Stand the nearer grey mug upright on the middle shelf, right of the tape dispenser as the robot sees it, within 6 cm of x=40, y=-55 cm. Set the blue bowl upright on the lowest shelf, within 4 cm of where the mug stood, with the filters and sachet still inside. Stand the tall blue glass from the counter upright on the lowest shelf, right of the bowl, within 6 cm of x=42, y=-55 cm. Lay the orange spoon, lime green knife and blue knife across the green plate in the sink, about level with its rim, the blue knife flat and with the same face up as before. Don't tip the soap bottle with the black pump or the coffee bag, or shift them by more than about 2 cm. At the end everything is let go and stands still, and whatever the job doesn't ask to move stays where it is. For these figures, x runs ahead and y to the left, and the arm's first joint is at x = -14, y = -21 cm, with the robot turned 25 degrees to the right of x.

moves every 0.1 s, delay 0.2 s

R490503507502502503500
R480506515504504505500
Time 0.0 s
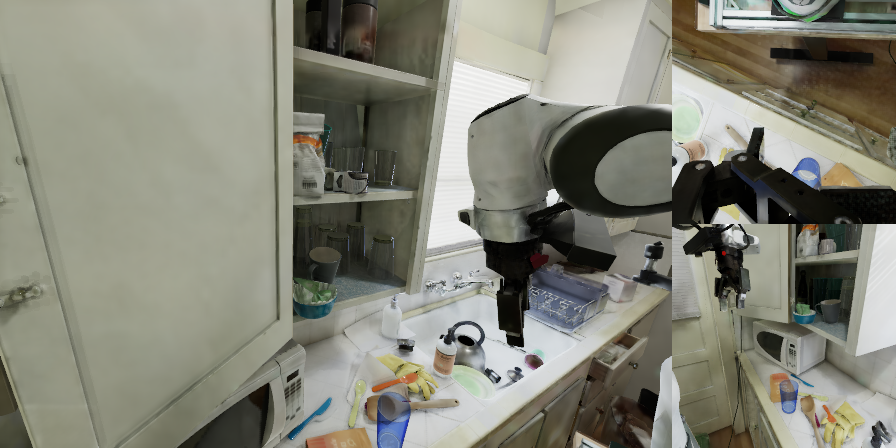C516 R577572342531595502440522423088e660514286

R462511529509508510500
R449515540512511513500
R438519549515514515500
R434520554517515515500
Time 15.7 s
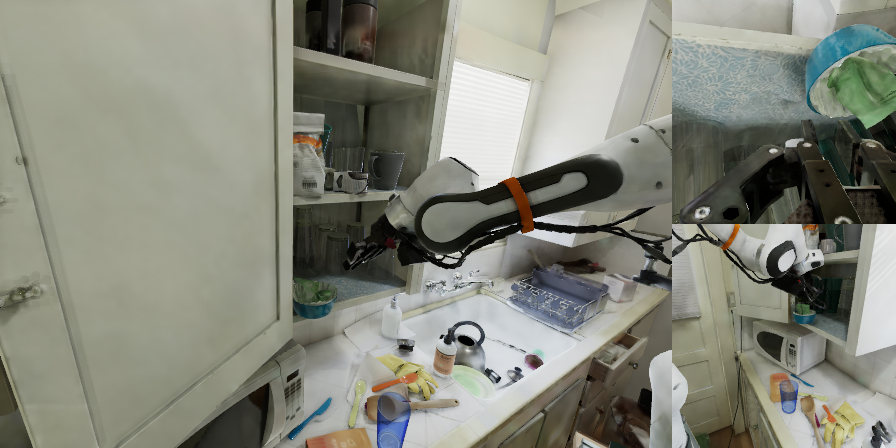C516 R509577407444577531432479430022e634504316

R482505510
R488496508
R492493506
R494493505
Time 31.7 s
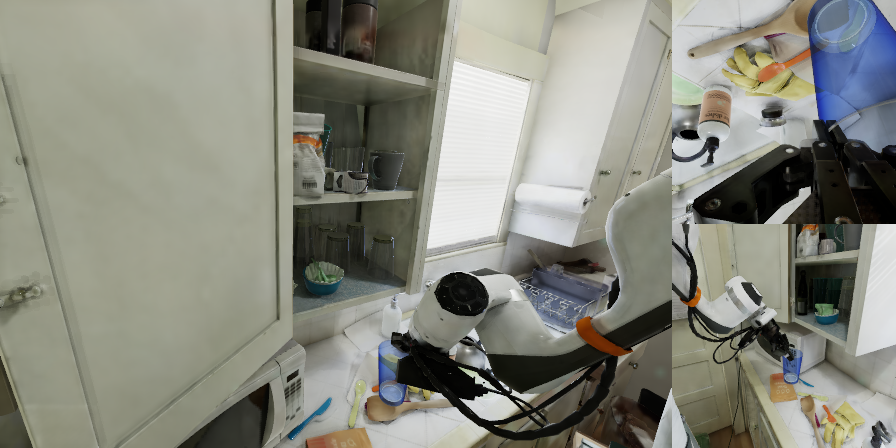C516 R552620388506581559402493520006e635505301

R500406526501494501495
R495408529500493501495
R491412534500493501495
R487415537500492501495
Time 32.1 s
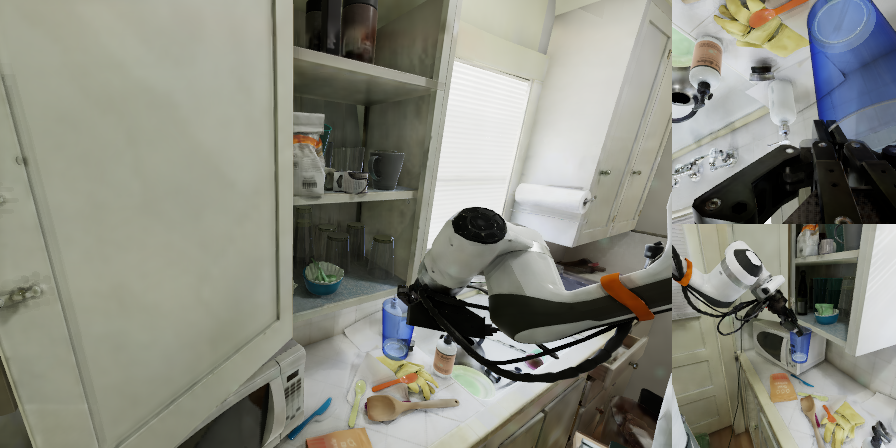C516 R553594396502579561401491514006e646508294

R482426544499492500495
R477437549499492500495
R473460552498493500495
R469478554498494500495
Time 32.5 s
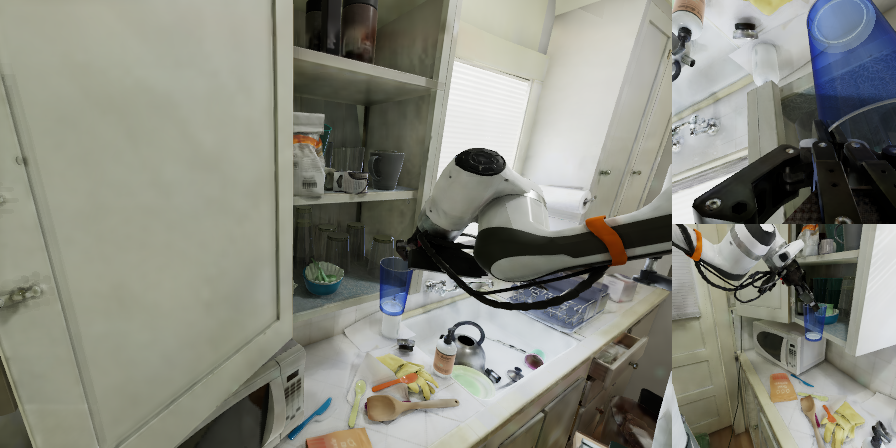C516 R551571410497578562401490507006e646507297

R467496555498494500495
R464506557498494501495
R469511545499495502495
R474511533500496502495
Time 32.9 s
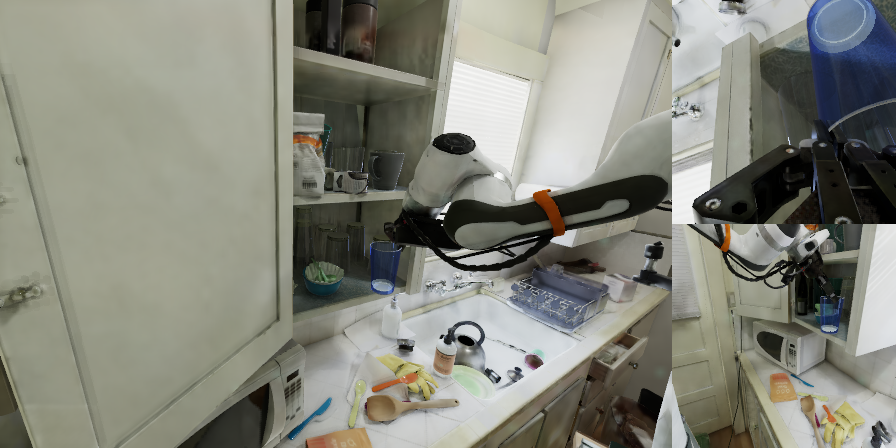C516 R546568427496579561400493504006e638505308

R481502516501496503495
R500500500500500500495
R500500500
R502500497
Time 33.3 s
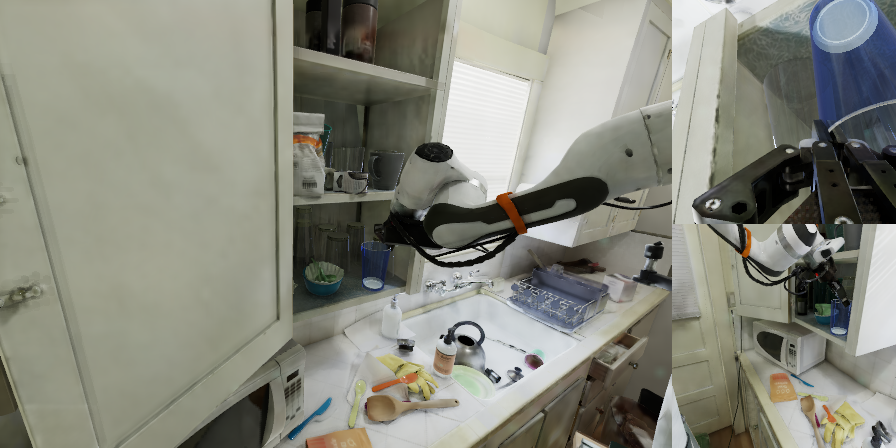C516 R542572437495579561400492503006e631504316

R502500496
R501500495
R501500495
R501500495500500500523
R502500495500500500523
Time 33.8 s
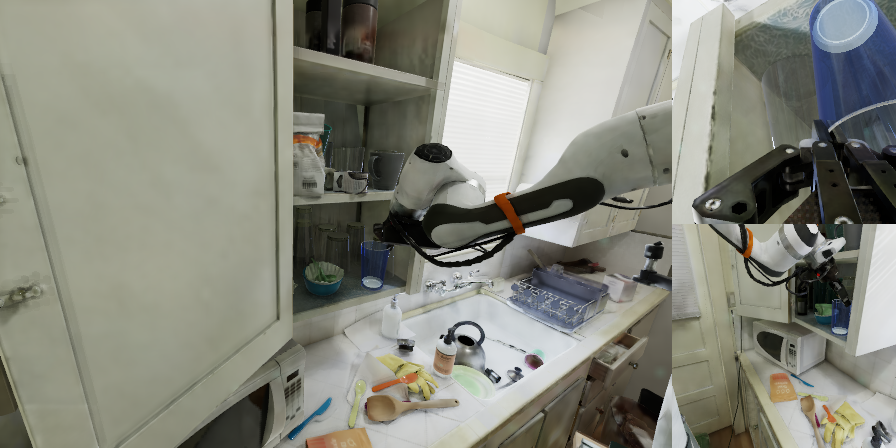C516 R542572437495579561400492503006e630504317

R501500495500500500521
R500496496500500500512
R500493497
R500493498
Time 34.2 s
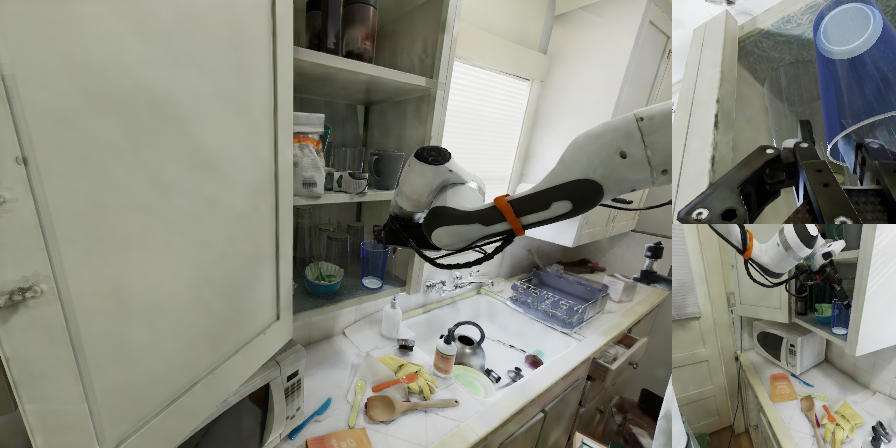C516 R542573437496580560400493503027e630504317

R500492498
R501493499
R501495499
R501498500
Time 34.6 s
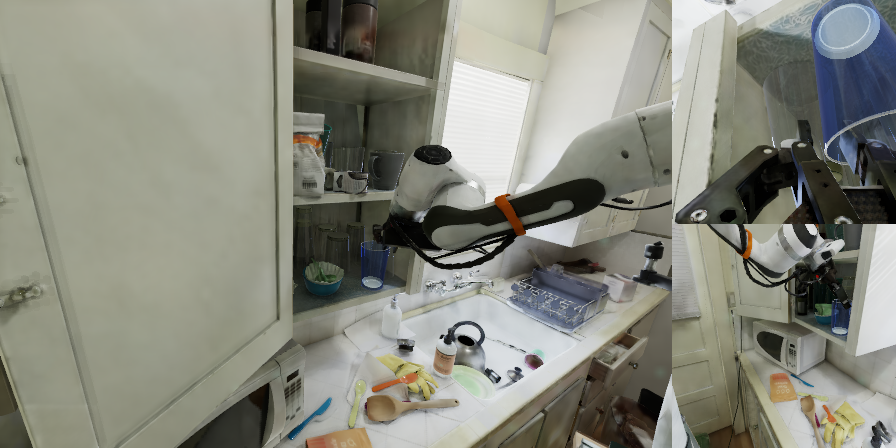C516 R542573436496580560400493502028e630504317

R500500500
hold
R500489490
R501477479
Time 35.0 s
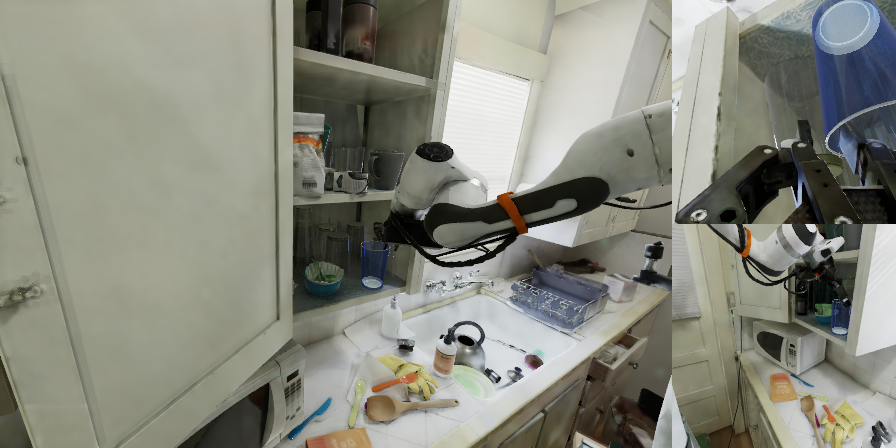C516 R542571436496579561400493503028e631504316

R504473467497500502500
R507474458496499503500
R513495456492498505500
R518517455489497506500
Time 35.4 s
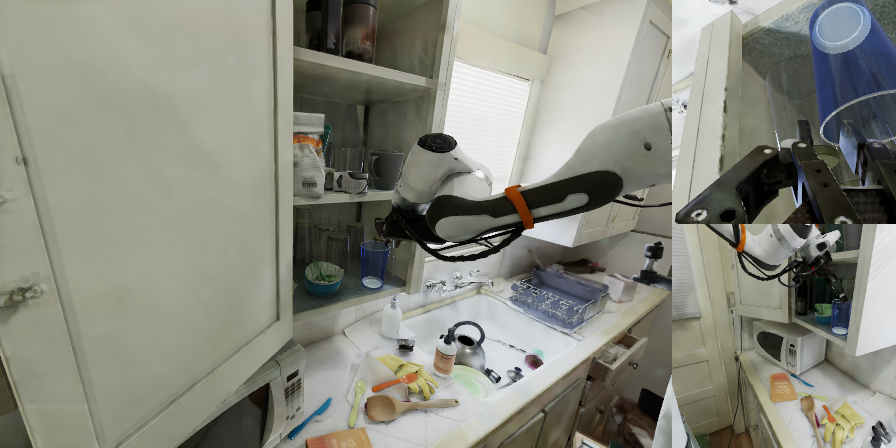C516 R542566432496580560400492504028e633504313

R522548457486496507500
R525569459483495509500
R518583462483494510500
R511589465484494510500
